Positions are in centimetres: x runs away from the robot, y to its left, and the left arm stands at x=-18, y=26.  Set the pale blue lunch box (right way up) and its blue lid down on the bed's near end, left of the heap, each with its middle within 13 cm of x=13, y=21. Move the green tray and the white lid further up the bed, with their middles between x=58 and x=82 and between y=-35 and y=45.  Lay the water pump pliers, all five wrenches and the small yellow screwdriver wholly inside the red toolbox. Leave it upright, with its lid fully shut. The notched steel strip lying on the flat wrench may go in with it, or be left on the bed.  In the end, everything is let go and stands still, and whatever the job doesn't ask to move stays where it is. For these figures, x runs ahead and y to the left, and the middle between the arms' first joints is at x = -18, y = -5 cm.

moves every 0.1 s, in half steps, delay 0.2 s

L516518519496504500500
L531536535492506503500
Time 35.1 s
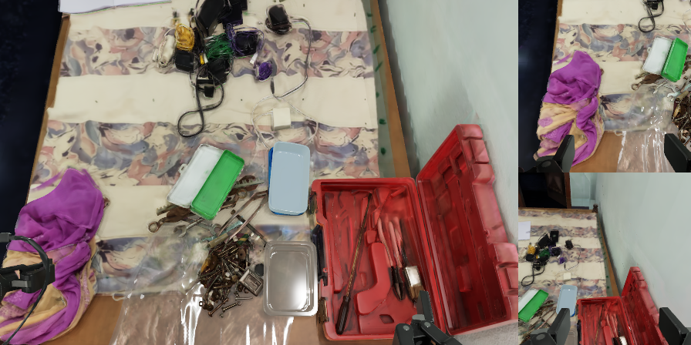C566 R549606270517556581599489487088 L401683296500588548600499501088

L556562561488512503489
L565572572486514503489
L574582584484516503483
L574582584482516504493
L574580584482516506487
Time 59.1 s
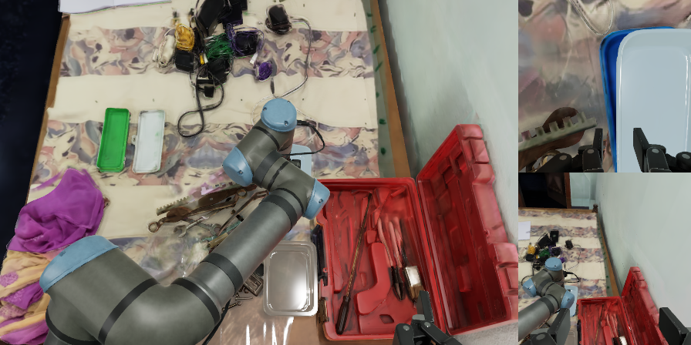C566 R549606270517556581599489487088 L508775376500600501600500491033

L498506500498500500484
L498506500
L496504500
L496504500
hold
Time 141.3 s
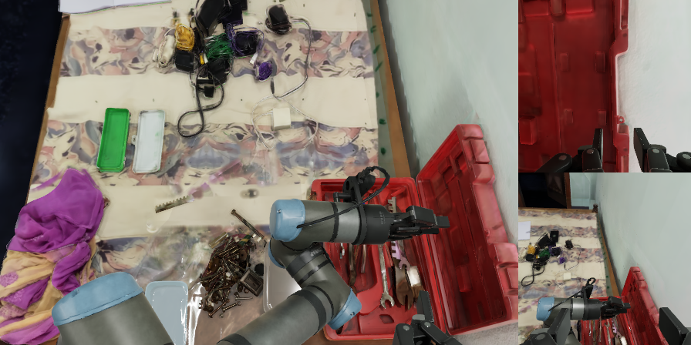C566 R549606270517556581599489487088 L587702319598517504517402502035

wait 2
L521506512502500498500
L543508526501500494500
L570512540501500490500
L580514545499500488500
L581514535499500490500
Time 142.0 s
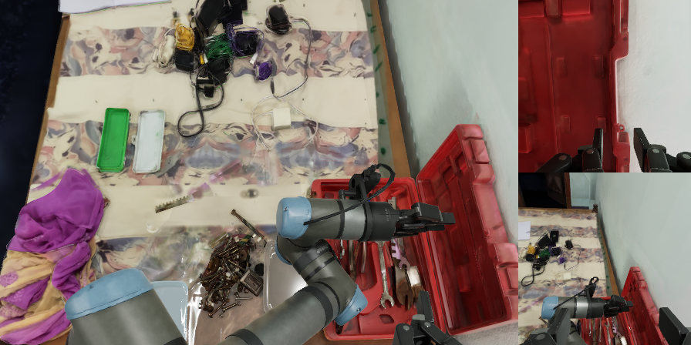C566 R549606270517556581599489487088 L592703322599515505515401502035

L574512523499500492500
L561510510
L553508507
L528504501500500502466
L512502501500500500466
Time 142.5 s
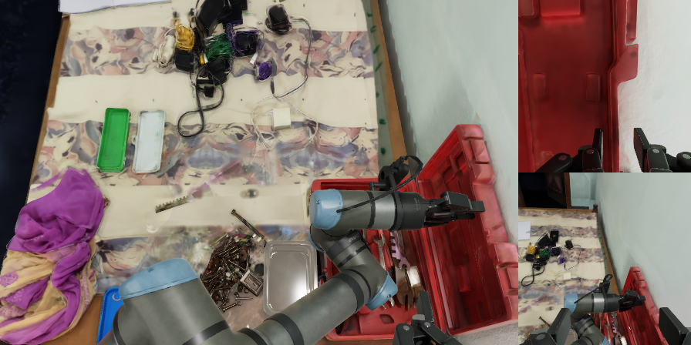C566 R549606270517556581599489487088 L607705328600508504508400502035

L500502500500500500468
L500496500500500500484
L500500500500500500490
L500500500500500500490
L500500500500500500490
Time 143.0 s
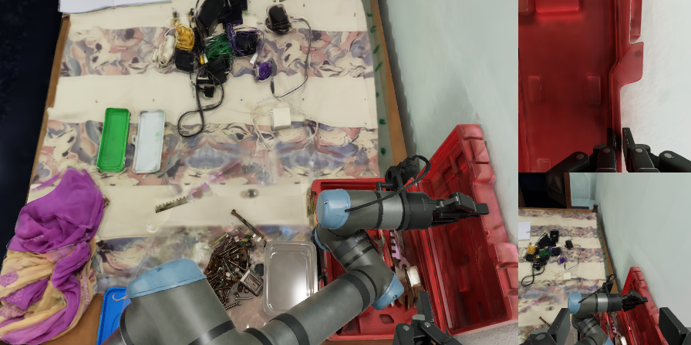C566 R549606270517556581599489487088 L611706328599509504509400502011

hold
hold
hold
hold
hold
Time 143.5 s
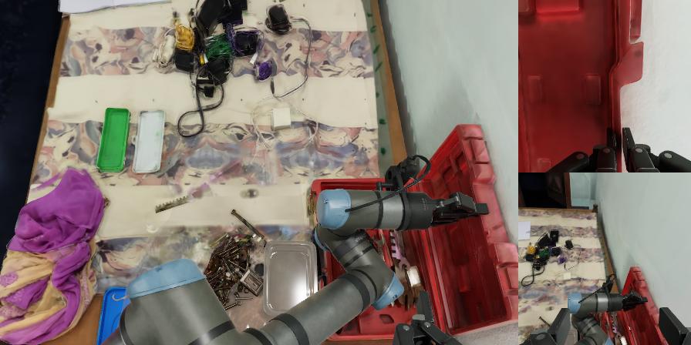C566 R549606270517556581599489487088 L611706328599509504509400502011

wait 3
L488498501500500498490
L476498500
L456498498501500494490
L444500497501500492490
L429504496501500488490
L423508497499500490490
L417514497499500488490
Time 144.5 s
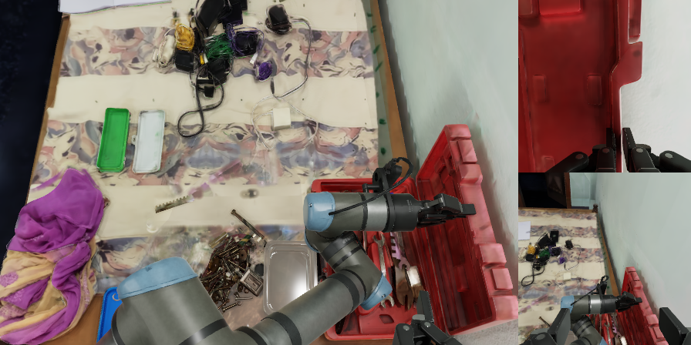C566 R549606270517556581599489487088 L605706327600506505506400501012

L415518496499500488490
L417524497501500488490
L423526497501500490490
L438526498501500492490
L450524499499500492490
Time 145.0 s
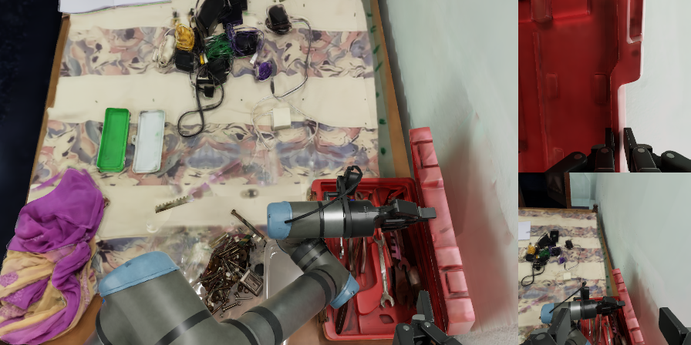C566 R549606270517556581599489487088 L585709327600495505495400501014

L472514499500500496514
L488508501500502498510
L498504500500500500510
hold
hold
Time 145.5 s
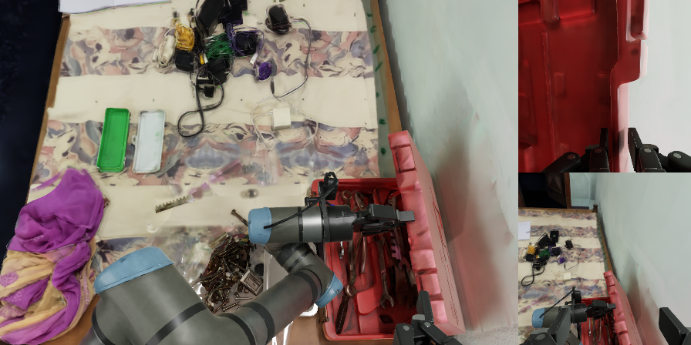C566 R549606270517556581599489487088 L577713326600491504491400501024

hold
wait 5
L490498499500500504508
L480496500501500508508
L468504499499502514516
L462512501499500516509
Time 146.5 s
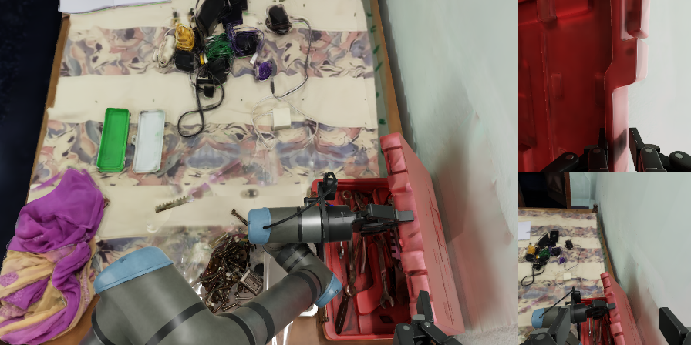C566 R549606270517556581599489487088 L576713326600493505493400501029

L458522502499500516517
L458528500499500516509
L454536500500500518515
L454546500498500520507
L452556500498500524512
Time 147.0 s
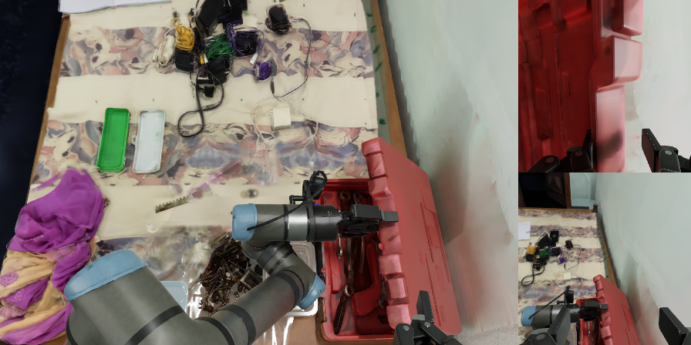C566 R549606270517556581599489487088 L569716325600503504503400502051

L454564500498500526506
L458572500501500528512
L462574499498500526507
L468580499498500526511
L470584499499500528505
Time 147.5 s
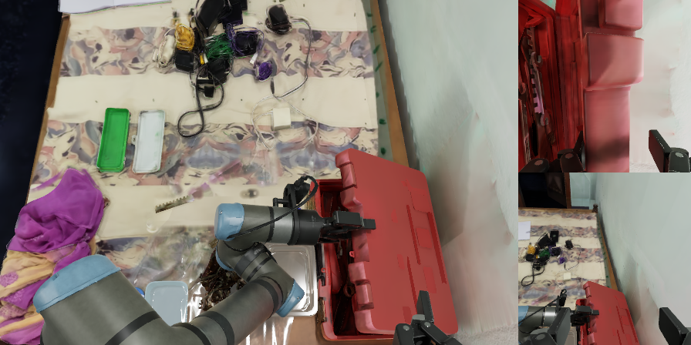C566 R549606270517556581599489487088 L559728325597522504522402502063

L478584500499500528508
L482580500499500528500
L488566499498500522505
L490556499500500520500
L488540499499500510500
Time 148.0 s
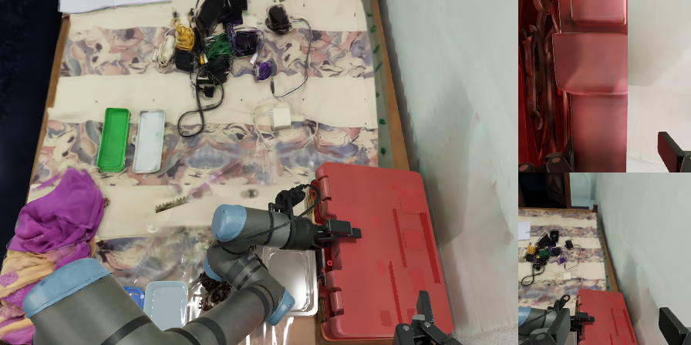C566 R549606270517556581599489487088 L553747325590543503543410503078

L486532499
L486520499
L486518499
L490512501
L494510501
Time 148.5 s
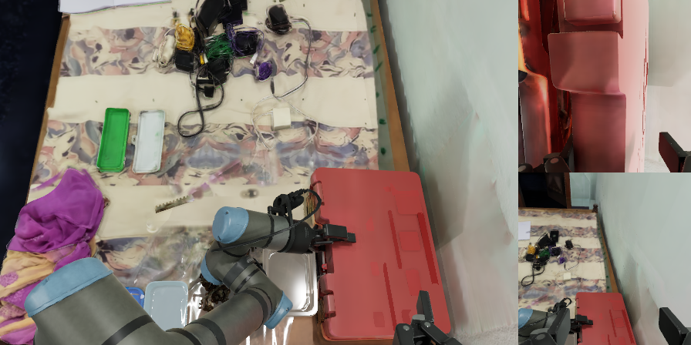C566 R549606270517556581599489487088 L550755324587549503549413503080

L498508502
L498506502
L498506502
L498504500
hold
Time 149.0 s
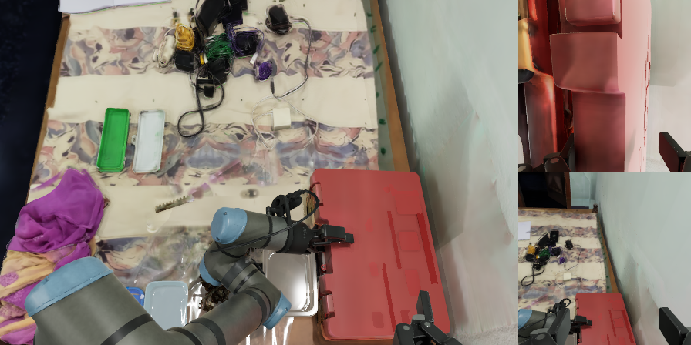C566 R549606270517556581599489487088 L550756324587550503550413504080

hold
L486502499
L474502498
L464498499
L464492499
L452468498
L441444495
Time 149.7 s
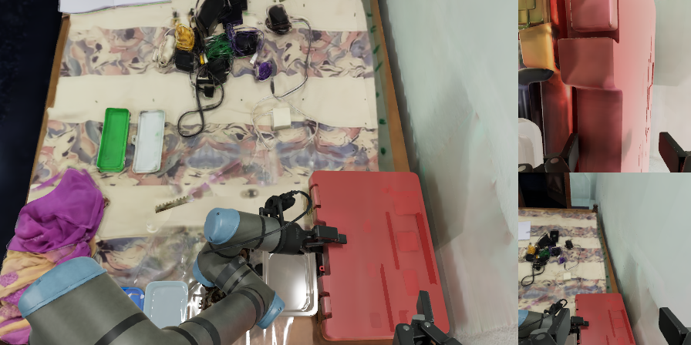C566 R549606270517556581599489487088 L546757324586550503550414504080

L427412497500500500506
L421398495500500500506
L429404496502500500508
L441420495
L470458499
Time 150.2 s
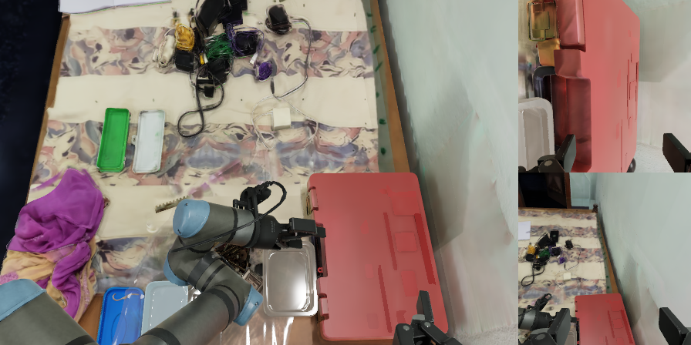C566 R549606270517556581599489487088 L530741324586550503550413504086

L486480499
hold
hold
hold
hold
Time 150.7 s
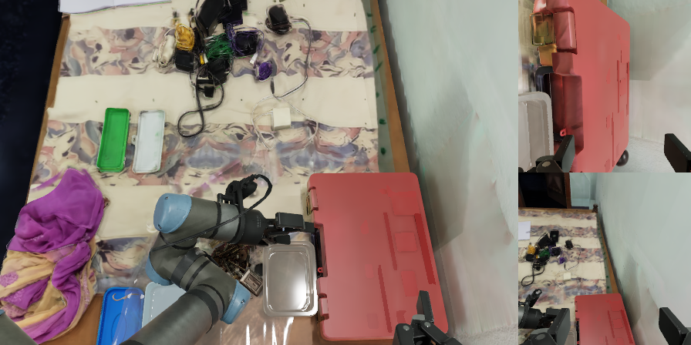C566 R549606270517556581599489487088 L524734323587550503550413503088

hold
hold
hold
hold
hold
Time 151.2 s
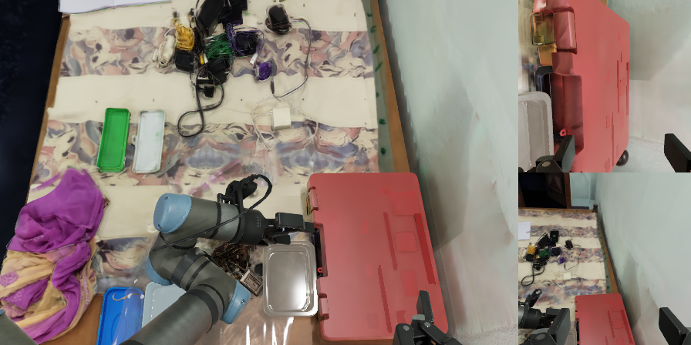C566 R549606270517556581599489487088 L524734323587550503550413503088

hold
hold
hold
hold
hold
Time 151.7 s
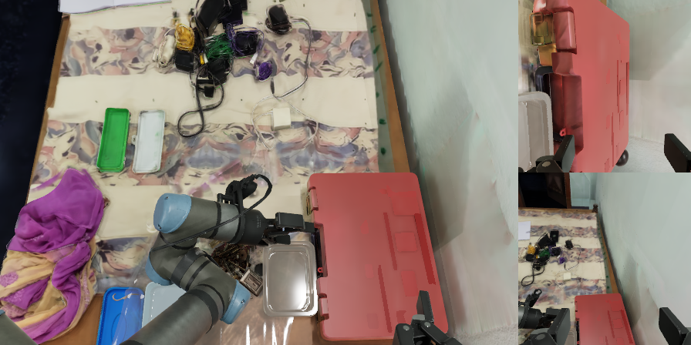C566 R549606270517556581599489487088 L524734323587550503550413503088

done
